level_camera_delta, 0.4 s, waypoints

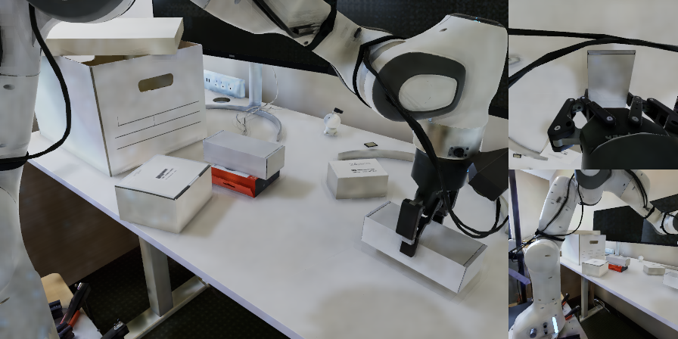R 272 418 525, -2 100 -1, -75 -2 -66, 78. Camera 472, 0 48 88, 100 0 0

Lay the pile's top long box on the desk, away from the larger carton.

R515513497501499498499
